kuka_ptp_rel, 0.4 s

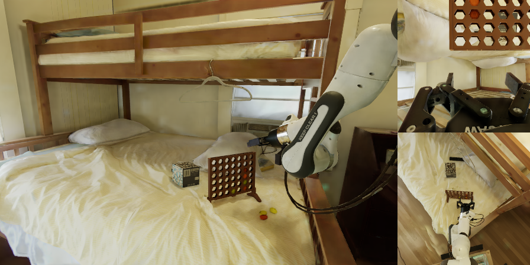R joints 0 13 -16 -148 2 226 2, 609 -186 402, 86 -30 -41, 32 95 -1, 88. Camera 178 591 628, 70 -68 -21, -69 -72 3

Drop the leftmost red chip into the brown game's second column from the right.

END
